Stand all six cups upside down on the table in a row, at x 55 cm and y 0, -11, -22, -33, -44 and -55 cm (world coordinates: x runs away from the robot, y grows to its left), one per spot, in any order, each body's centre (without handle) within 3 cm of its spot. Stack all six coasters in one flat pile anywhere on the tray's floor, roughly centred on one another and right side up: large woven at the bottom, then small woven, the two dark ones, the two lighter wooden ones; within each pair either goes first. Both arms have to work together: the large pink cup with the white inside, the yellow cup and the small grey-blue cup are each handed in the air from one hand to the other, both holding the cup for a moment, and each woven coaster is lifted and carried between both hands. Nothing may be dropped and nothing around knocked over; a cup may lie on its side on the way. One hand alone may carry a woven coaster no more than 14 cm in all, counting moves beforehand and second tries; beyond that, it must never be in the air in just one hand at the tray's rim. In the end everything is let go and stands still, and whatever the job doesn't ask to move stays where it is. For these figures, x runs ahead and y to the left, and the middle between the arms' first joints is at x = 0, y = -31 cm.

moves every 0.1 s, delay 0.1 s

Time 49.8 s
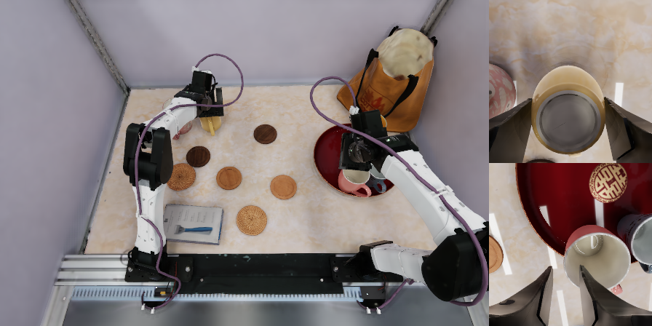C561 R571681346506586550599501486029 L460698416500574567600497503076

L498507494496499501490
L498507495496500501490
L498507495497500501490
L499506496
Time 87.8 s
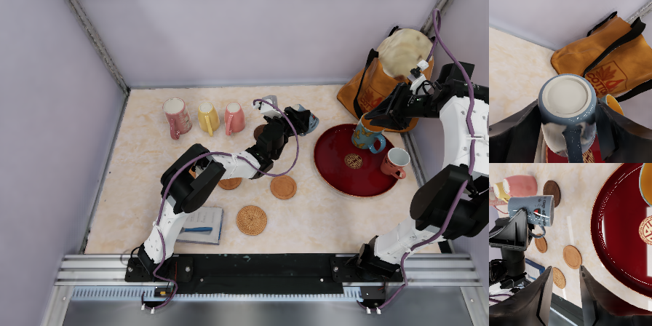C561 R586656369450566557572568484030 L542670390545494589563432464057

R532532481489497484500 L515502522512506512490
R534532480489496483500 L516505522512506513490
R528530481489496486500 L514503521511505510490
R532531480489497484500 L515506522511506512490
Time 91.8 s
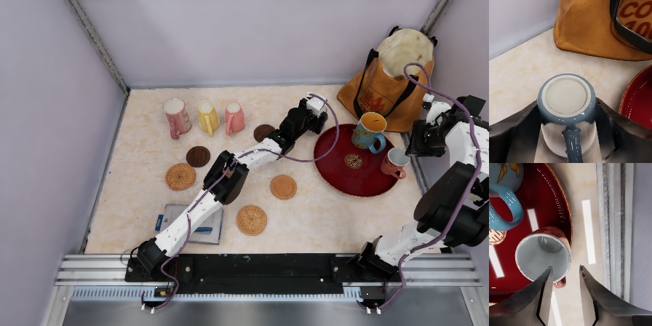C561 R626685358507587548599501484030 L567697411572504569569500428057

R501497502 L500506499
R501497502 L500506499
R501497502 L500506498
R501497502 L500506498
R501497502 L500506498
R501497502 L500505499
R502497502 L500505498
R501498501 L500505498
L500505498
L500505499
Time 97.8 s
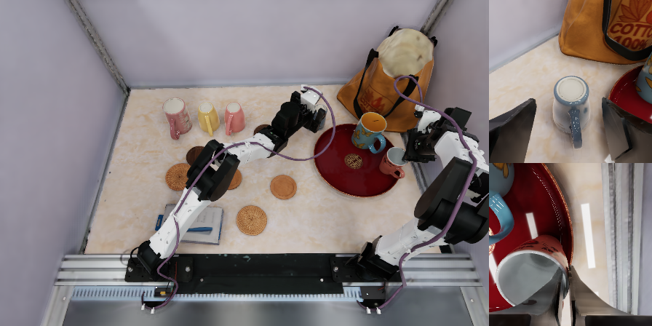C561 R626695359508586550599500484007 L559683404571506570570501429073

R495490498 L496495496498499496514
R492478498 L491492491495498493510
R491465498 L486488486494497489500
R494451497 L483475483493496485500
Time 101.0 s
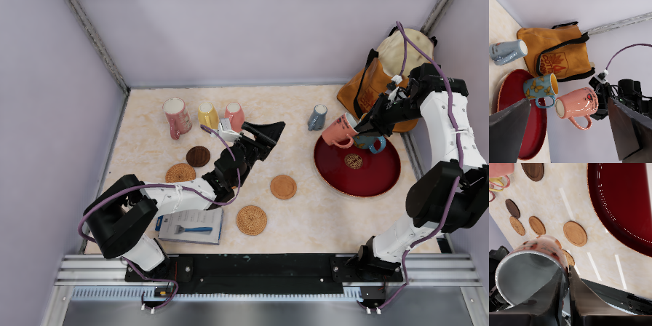C561 R572662363449578535568562461007 L517652360545495589520403485086

R455471509505506525494 L479495486491495488500
R462472508505505522494 L482501488491496491500
R458472509504505524494 L483500489492496491500
R457470511505505526494 L484500491492496492500
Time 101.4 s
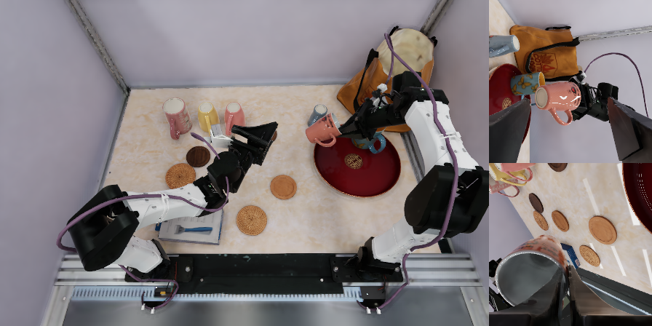C561 R562663363440571536557570456007 L513649356542496591510401491086

R464471509506505523494 L487503493493497494500
R460468509505504525494 L490503498494497495500
R459465512506505527494 L492503504495498496500
R465465511507504523494 L494505505496498497500
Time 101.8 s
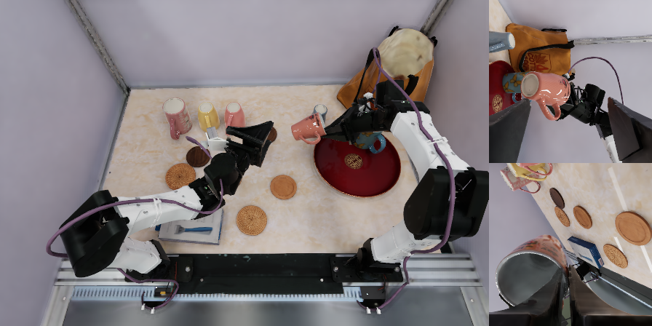C561 R550664365430561538540577450007 L510647355540498592502400496086

R464464510507503524494 L496503507497498498500
R467461512508503523494 L497502509498498498500
R473461510509502521494 L497502510
R475461509509501519494 L498501509
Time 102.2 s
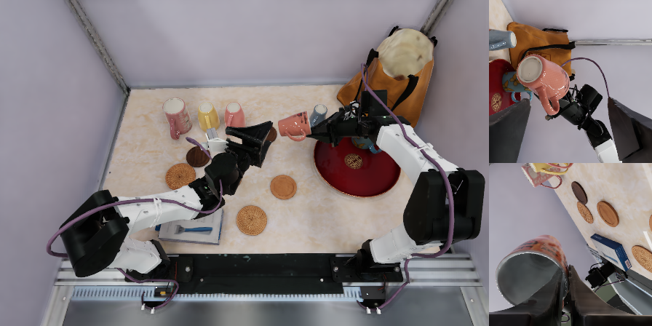C561 R539665366423550540523580445007 L510648355539499592501400499086

R479460509509501518494 L498499506
R481462508510501516494 L498497504
R485464505509500514494 L498498504
R488465505510500512494 L498498504
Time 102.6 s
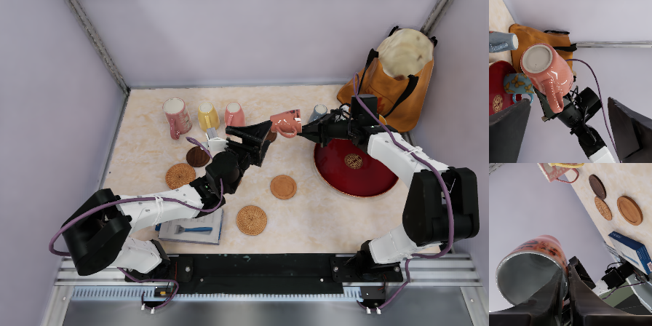C561 R532664367419541542512582444007 L510648356539500592501400499086

R490466505510500511494 L499498504
R490468504510499510494 L500499502
R490469504509499509494
R491470505509499509494
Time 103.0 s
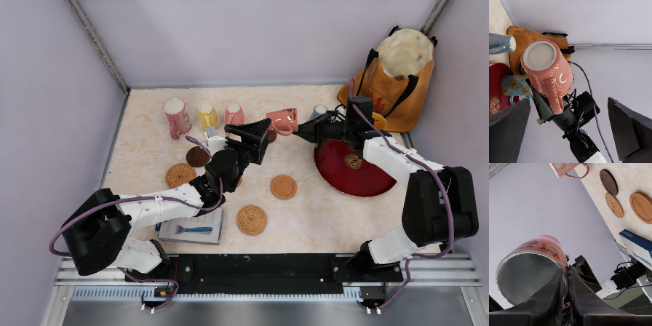C561 R529663368418536544506582444007 L510647357538499593499400499086

R492472505509500509494
R495475505508500507494
R497477505508500505494
R499476505508499504494
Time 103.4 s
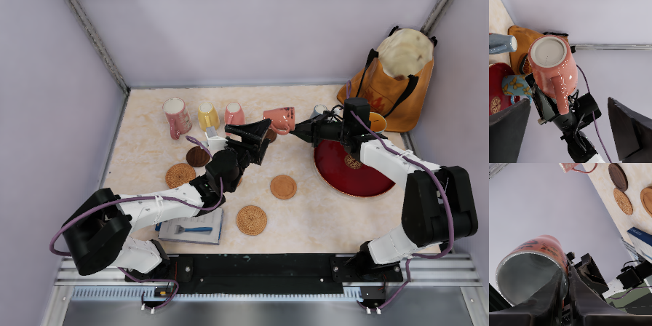C561 R527661368416531544501583444007 L510648357538500593500400500086

R500478506509500504494
R500478505508499503494
R500479505508499503494
R500481504507499503494
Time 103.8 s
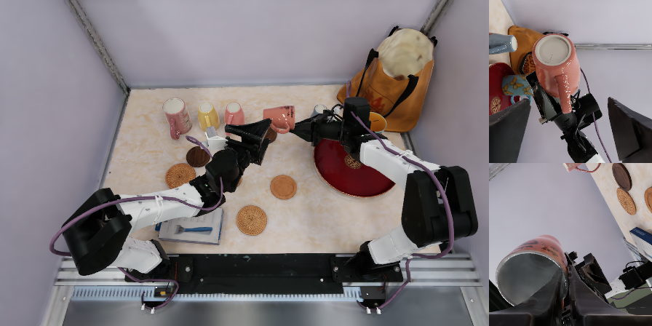C561 R526660368416530545500584445007 L510648357538500592500400500086

R500482504507499502494
R501484503506499502494
R501487503504500501494
R501490502503500501494
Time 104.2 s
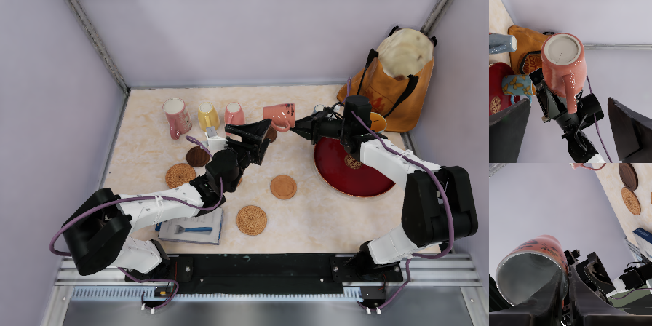C561 R526658368415526545499586449007 L510648357538500592500400500086

R501494501
R501498500
hold
hold
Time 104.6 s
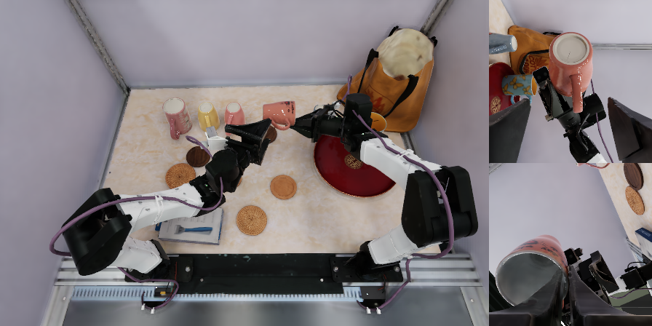C561 R526656369414525545499587450007 L510648357538500592500400500086

L502499504
L503499509
L507498518
L509497525
L511497527
L510498524
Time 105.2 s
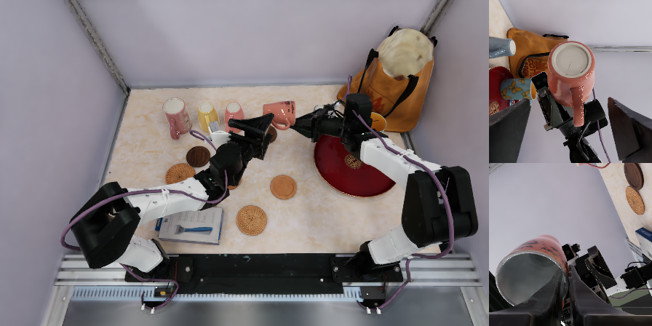C561 R526656369414525545499587450007 L512648363538500593500400500086

L509499519
L507498516
L505498513
L504498511
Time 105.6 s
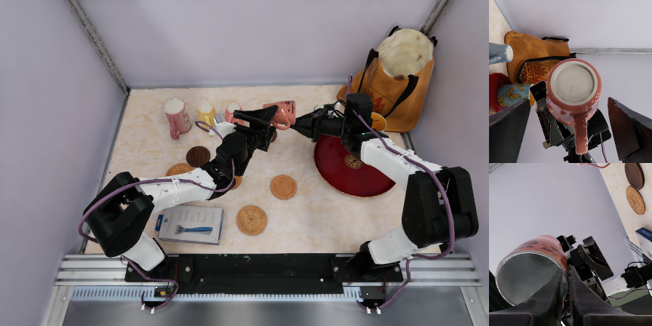C561 R526655369414524545499587451007 L515648369538500593500400500086

L503499509
L503499509
L503499510
L501498506
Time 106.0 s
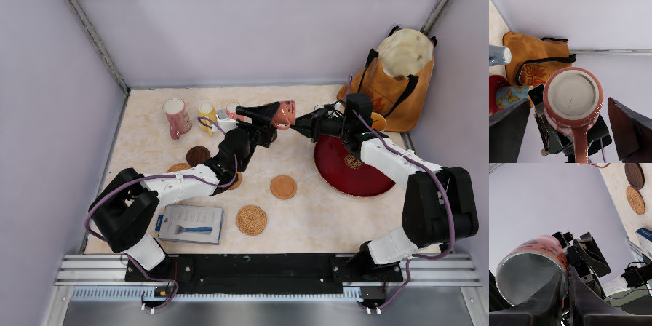C561 R526655369414524545499587451007 L516648371538500592500400500086

L499499502
L498500499500500500460
L498499499500500500460
L498499499500500500460
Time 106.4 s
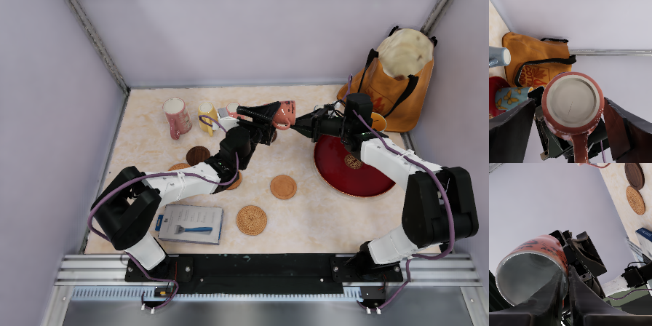C561 R526656369414525545499587450007 L517647372538499592500400500069

L498502499500500501460
L498502499500500501460
L498502499500500501460
L498502499
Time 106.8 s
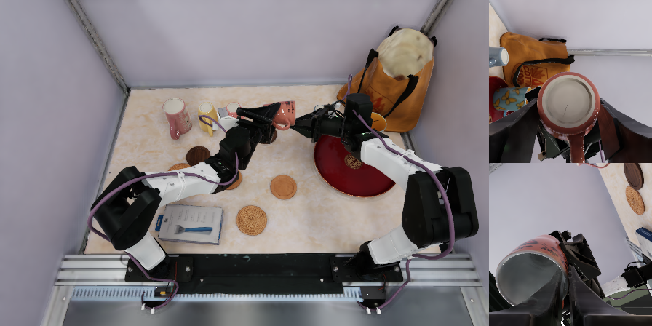C561 R526656369414525545499587450007 L517647372538499592499400499062

L498502499
L498502499
L498502499
L498502499
L498502499
L498502499
L498502499
L498502499
L499502499
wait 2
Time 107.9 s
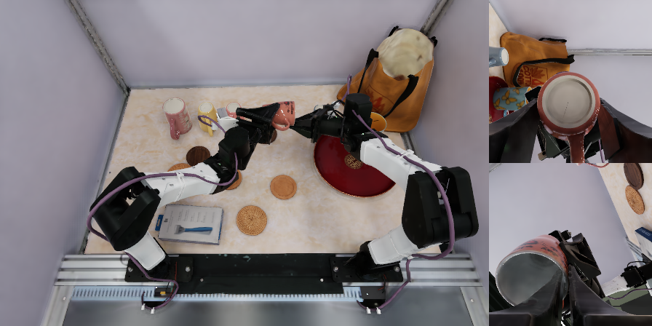C561 R525656368414525545499587450007 L517647372539499592499400499062

hold
R502500501500501500516
R502500501500501500516
R502500501500501500514
L500497501
L499496502
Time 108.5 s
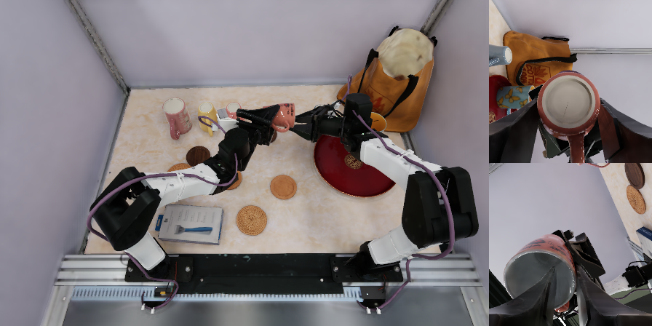C561 R525656369414525545498586450022 L517648372539500592500400500062

L499496502
L500496502
L500496501
L500496501
R507501500 L500496501
R512501500 L500496501
R524501500 L496497502
R533501499 L491498502
R535502497 L490502504501501503490
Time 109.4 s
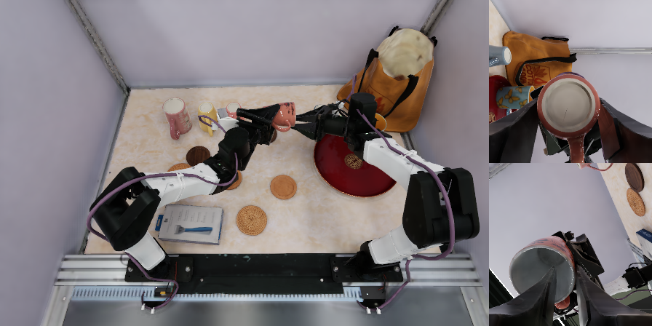C561 R530655370415524547497587451022 L516648372539500592501400499062

R531503494499497499500 L492506506502501505490
R516508487498492498540 L499504507504504507490
R504512484497490497540 L509499507507507507490
R495512482499488494540 L515501511509509510490
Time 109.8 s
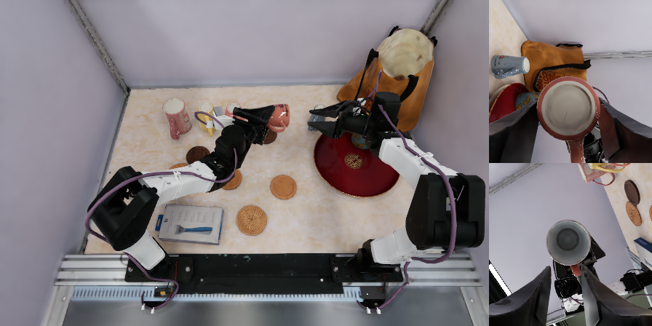C561 R543654371418523553496589455047 L513653375538505593512401501062

R491512481501487492528 L520504517511510513490
R489513478505486489522 L523503521512511515490
R488516475507484486510 L524500522514512516490
R487519471509483484500 L525497521514513516490
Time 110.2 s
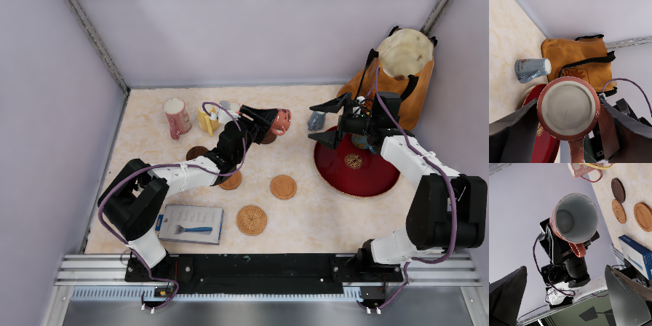C561 R543656368417528549507591460086 L515661379543510590532405496062

R487520470510482482500 L525497521515513516490
R485522468510482481500 L525500521514513517490
R485523468511482479500 L525502522514513517490
R486524468511483479500 L524504522514512518490
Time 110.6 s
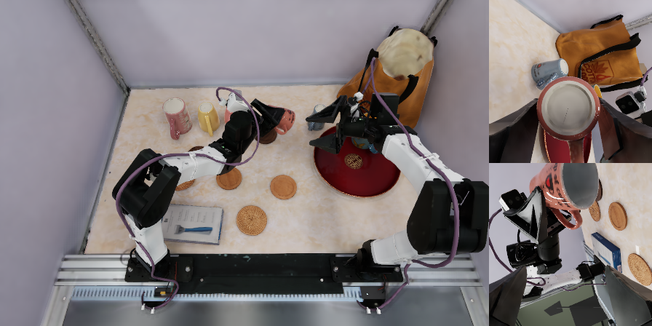C561 R541659362417535543526593475086 L520666386550514586551416484062

R488524469511483478500 L524504522514512518490
R489524469511483478500 L524504522514512518490
R489524470511483478500 L524504523514512518490
R490524470511483478500 L523505524514512518490
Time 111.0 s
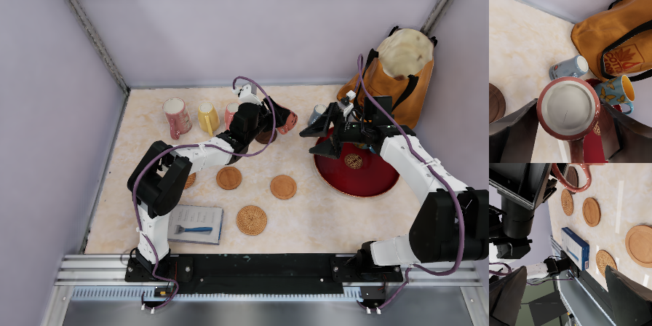C561 R539663356420545539546588494086 L525672392555519581567432471062

R490524469511483478500 L522506524513512518490
R491526469511484477500 L522507524513512519490
R492528468510484477500 L522508524513511519490
R493532467509484476500 L522508524513511519490
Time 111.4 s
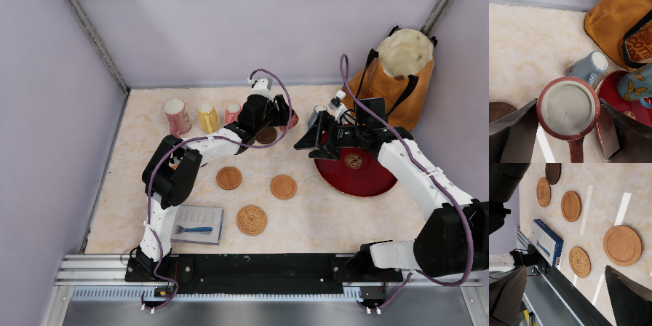C561 R536665350424553538562577516086 L530678399558526577577452458062

R495536465507485476500 L522510524513511519490
R496538465507485475500 L522510523512511518490
R497537465507485475500 L522510522511511518490
R498536467508485475500 L520509519510510516490
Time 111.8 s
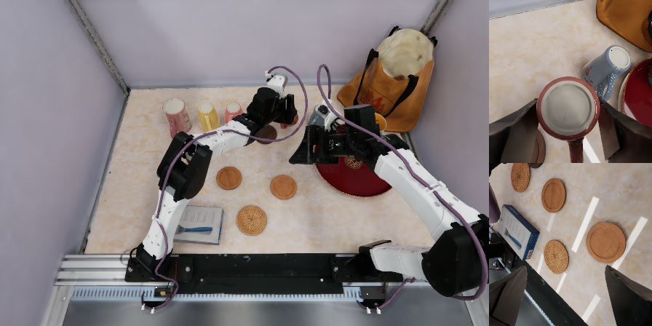C561 R533669344431561539572559535086 L534683406558533574581475447062

R499536468508486475500 L520508517510509514490
R500537468508486474500 L518512513509508511490
R500536469508486474500 L518516512508507508490
R501534471508487474500 L515519510507505504490
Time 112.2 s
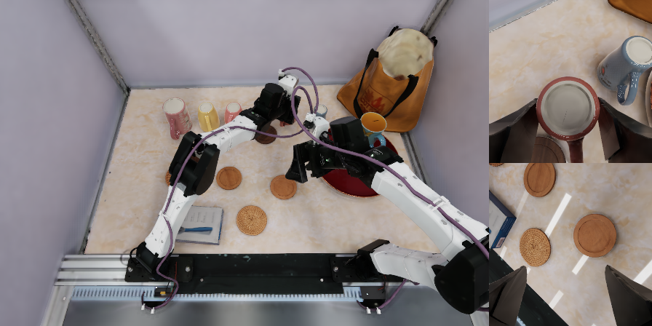C561 R531673337438567541576538552086 L536689411557540572580493440062

R503533473507489476500 L515518508506504501490
R506530479504492480500 L514508506505503497490
R507528482503493481500 L515498506506502494490
R506527483503493482500 L516491506506501492490
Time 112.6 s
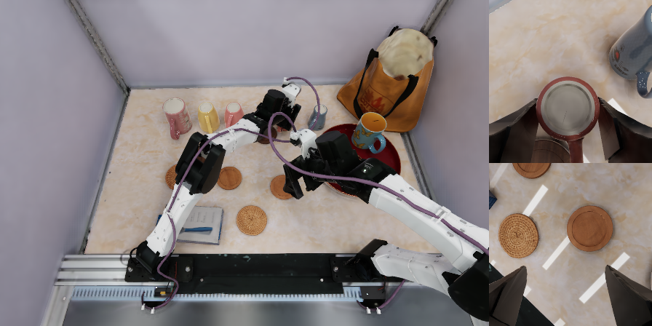C561 R529677331445571543575521562086 L536699411556545570578500437062

R504525483501493484500 L516489506506501492490
R504524483500493485500 L516492506506501492490
R505522486500494486500 L516496506506501492490
R505521486499495488500 L516496506506501492490
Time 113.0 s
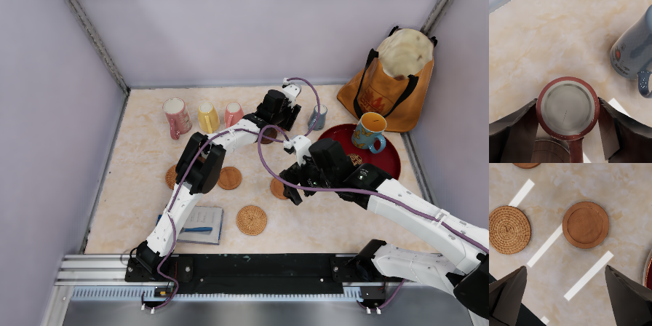C561 R529679329450573546574509566086 L536700411556545570578501437062

R504521485498495489500 L516499505505501492490
R504520486498495489500 L515502504504501492490
R504519487497495490500 L514502504504501492490
R504519488497495491500 L514504503504501493490
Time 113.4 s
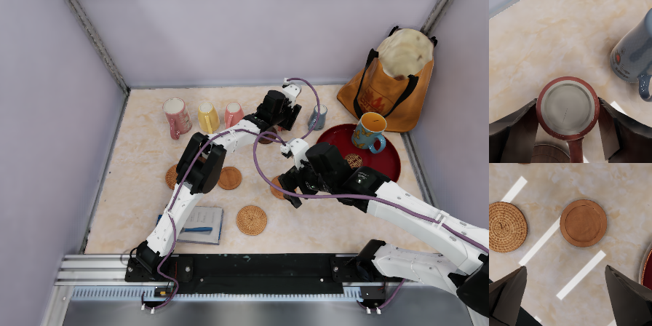C561 R529680328452574548573504568086 L537699412556543571578502437062

R505519489496496492500 L513507502503501493490
R505519489496496492500 L513507502503501493490
R504518489496496492500 L512507501502501494490
R503516490496497493500 L512507501502501494490
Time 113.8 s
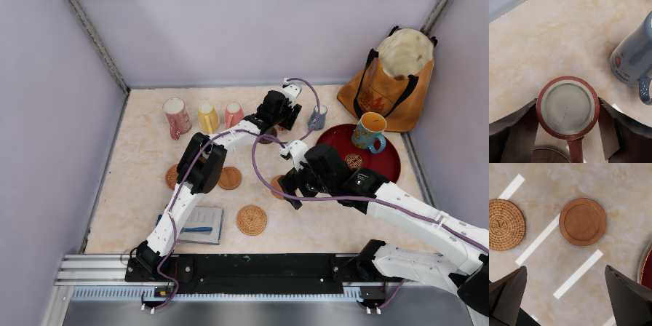C561 R529681328453574547573502569086 L537699413557541571578502437062

R503514492496498494500 L511507500501501494490
R504511494496499495500 L511507500501501494490
R504507496497500497500 L511507500501501494490
R502503498 L511507499501501495490
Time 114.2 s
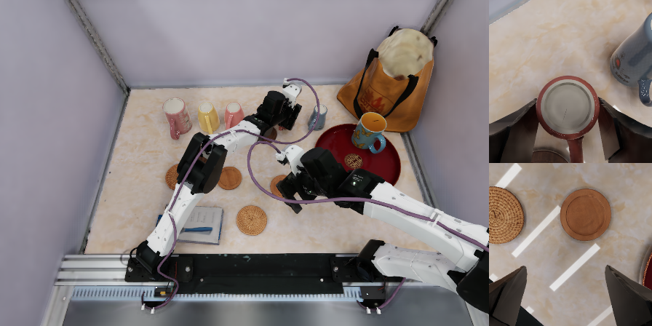C561 R530684326456578544571501571086 L537699413557540572578502437062

L509507498500501496490
L507506496
L505506495
L503507495
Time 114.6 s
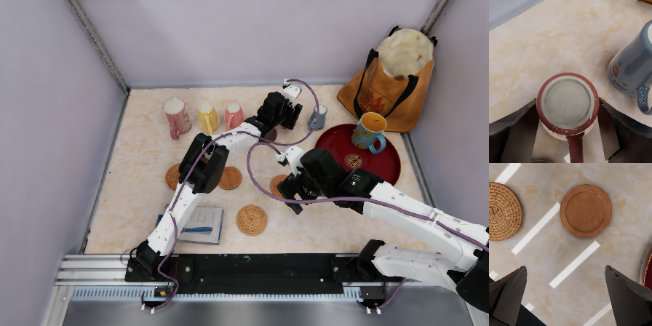C561 R530685325456579543571500571086 L539699414559535573578500437062

L502506495
L500506496
L499506497
L498506498
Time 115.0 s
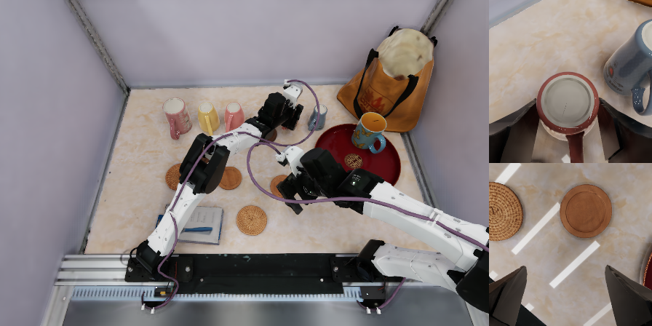C561 R530685325456579543571500571086 L540699414560535572577499437062

L498506498
L498505498
L498505498
L498506498
L498505498
L498505498
L498505498
L498505498
L498505498
L498505498
L498505498498500501514
L498505498498500501512
L498505498498500501512
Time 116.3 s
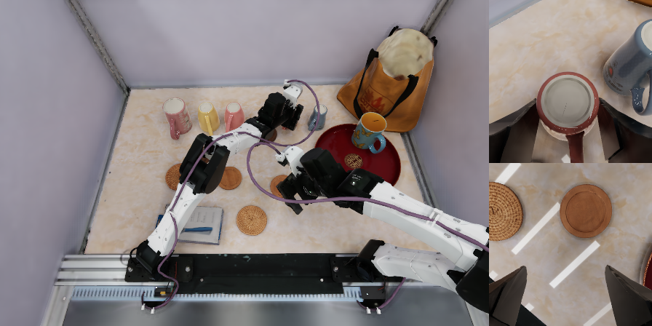C561 R530685325456579543571500571086 L540701413560537571577499436067

L501494503
L504479510507499496500
L505474511508499495500
L505475511508499494500
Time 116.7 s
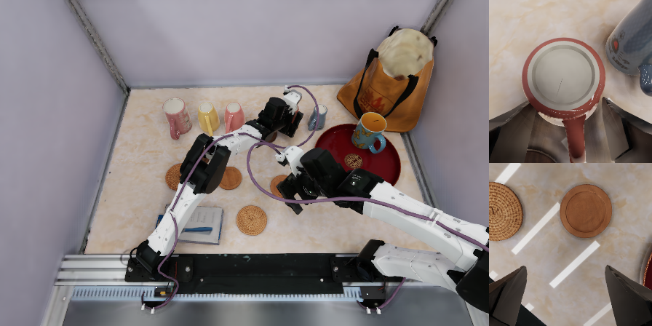C561 R530685325456579543571500571086 L539707410558544568577498436073

L505475510507499495500
L501474506506499495500
L497474501505499497500
L491467493504499498500
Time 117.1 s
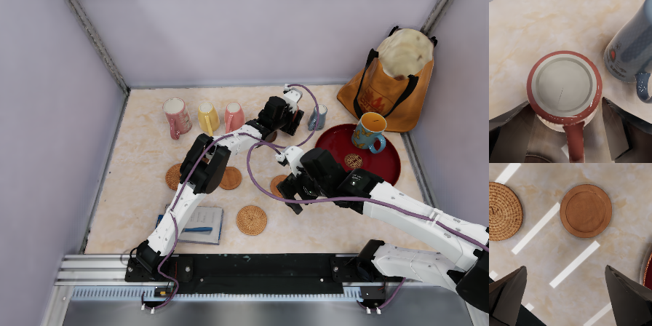C561 R530685325456579543571500571086 L540705411560540570576498436073

L484460485
L481444482502499498500
L482428485504499497500
L478434485503498497500
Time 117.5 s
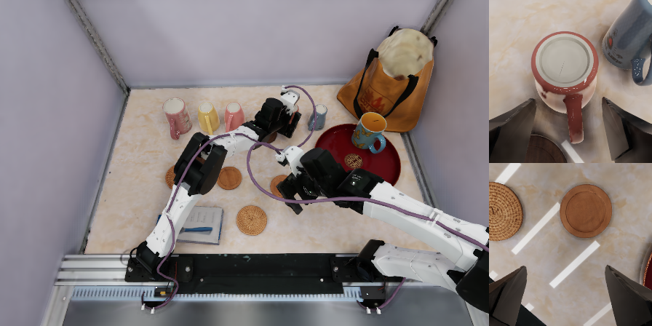C561 R530685325456579543571500571086 L536701407559541569577498436073

L470453483500497499500
L459482479495496501500
L453500479492496502500
L453505483491496502500
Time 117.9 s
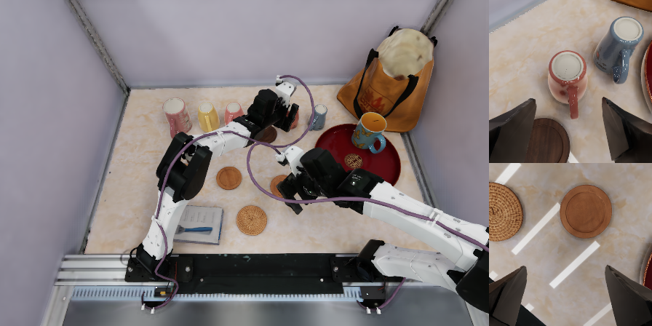C561 R530685325456579543571500571086 L532686403560537571577498436073

R496500501500499500460 L452500486492495500500
R493501502500499500460 L454493484493496499500
R490501503500498500460 L453493479493496499500
R490499502501498501469 L464491483495498498500
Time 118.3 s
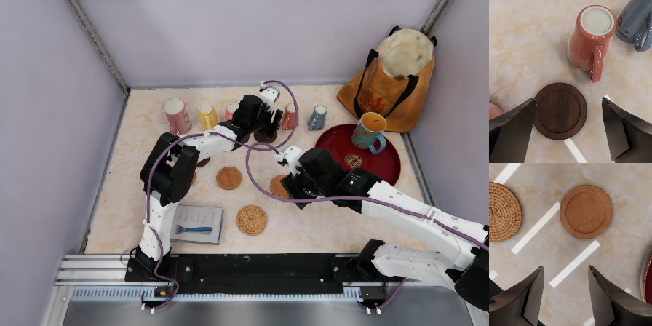C561 R530686326457579543571500571046 L517691398555546570580495440073

R483497504502497502475 L463493483495497498500
R477496506502496503488 L461497482493497499500
R471497507502495503500 L455501478492497499500
R475494507502496503500 L463497483494497499500
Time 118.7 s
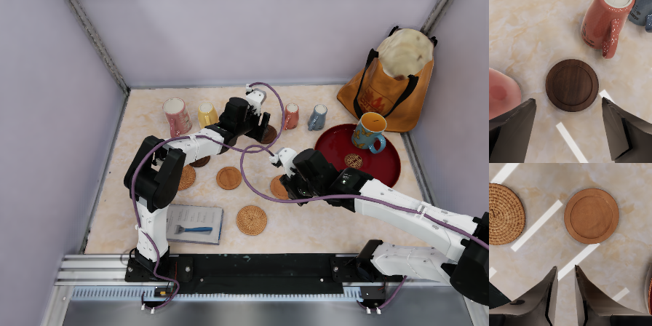C561 R527689326457581540569501573019 L506691393553549569582492443073

R468489511504495505500 L462497482493497499500
R461487514505494506500 L462500479492498499500
R453490516505493506500 L455506474490498500500
R460491513504494505500 L461505478491498500500
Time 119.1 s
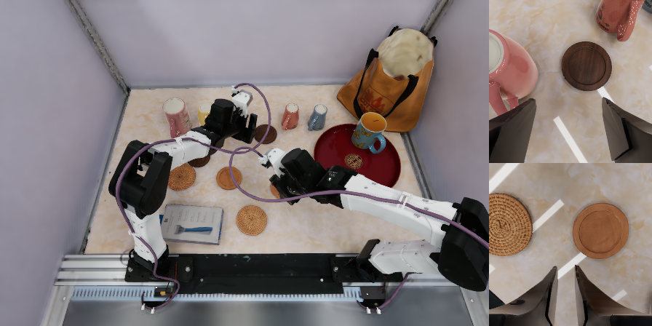C561 R520691328455581539566501576019 L495690390551551569584489446073

R459490513504493506500 L462504478492498500462
R456489514504493506500 L463505475492498500462
R447490515504491507500 L456509470490498501473
R455490512504491506500 L462506476491498501500
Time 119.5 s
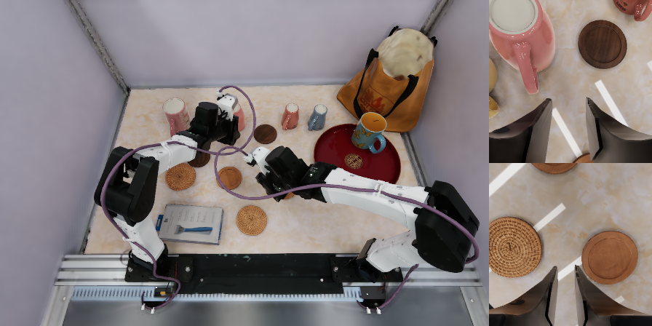C561 R510693331452580537562501578019 L484691386549555568585486450037

R456491511504491506500 L462505477492499501500
R455490511504490506500 L463507474491500501500
R447491514504489506500 L457512469489500502500
R455491510504490505500 L463510474491500502500
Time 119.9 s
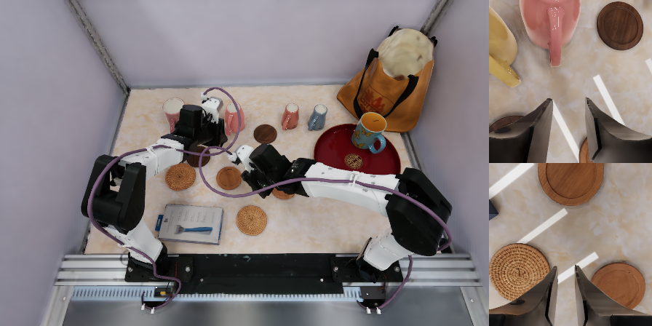C561 R498695335448578535557501582019 L473692382546558567587483455036

R456492509503490505500 L464509473491500502500
R455491509503490505500 L465510470491501501500
R447491512503489506500 L458512467489500501500
R456492508503490505500 L465510471491500501500
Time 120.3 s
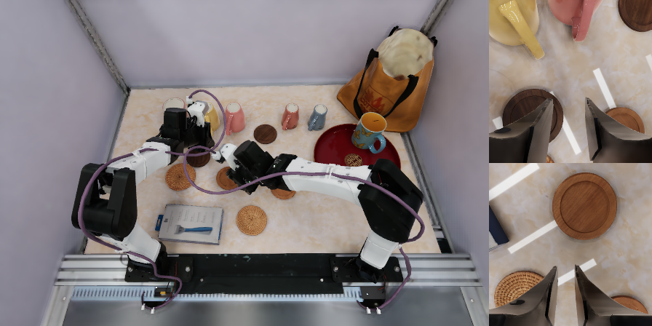C561 R487697338445577532551501586019 L461693378544562565589481459036

R458494506503490505500 L467510471490501501500
R457493506503489505500 L468512468490502501500
R448492510503489505500 L462514465488501501500
R457492507503490505500 L467512468490501501500
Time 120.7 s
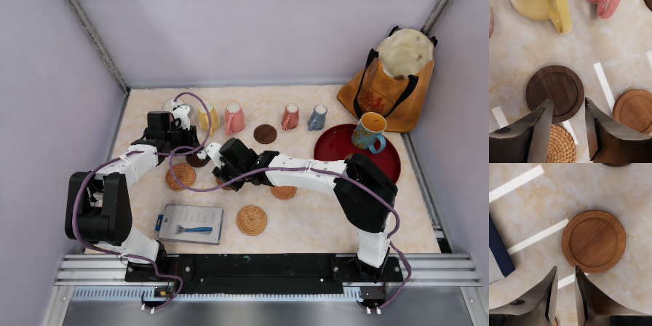C561 R476699342441576529545501589019 L450694374541566563591480463036

R460494505502490504500 L469511468490501500500
R462495503502489503500 L470512466489502499500
R456494506502489503500 L466513464488502499500
R455499504501489502500 L461513462488501499500
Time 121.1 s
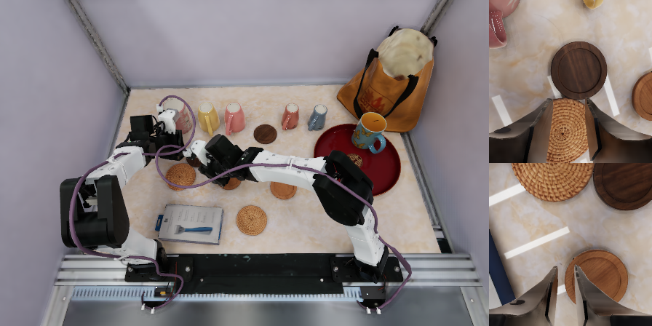C561 R464700346437573526539501592019 L438695370538570561592479467036

R461503500500490501500 L466511463488502499500
R470503498500491500500 L477508468490503498500
R478505496500493500500 L483507471491503498500
R482504496500494500500 L487505475493503498500
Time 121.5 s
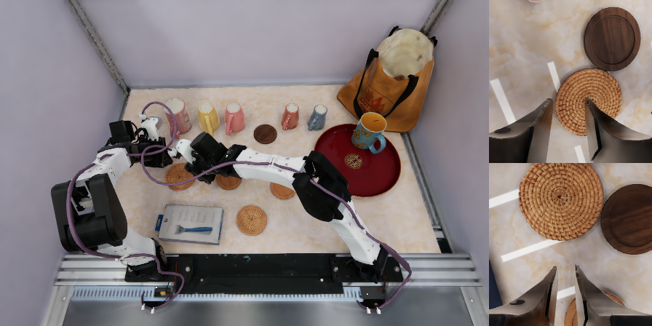C561 R453703349434572523533500594019 L425699364535575556593477473036

R483502497500495501500 L488505478494503498500
R486499496500495501500 L493503482495503497500
R489497495500495501500 L500506484495503497500
R490495495500496501500 L505509485495503497500
